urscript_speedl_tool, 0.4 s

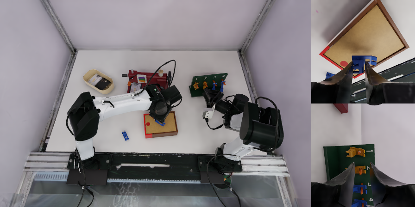R 247 757 474, -77 14 62, 1 -97 24, 24. L 7 773 339, 14 96 23, 81 2 -59, 19. Camera 874, -1 88 48, 100 1 0

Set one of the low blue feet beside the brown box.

speedl(in_tool([0.000, 0.000, 0.000, 0.00, 0.00, 0.00]), a=5) # right
rq_move(183) # right
speedl(in_tool([-0.085, -0.101, -0.036, -0.08, 0.03, 0.25]), a=5) # left
rq_move(255) # left
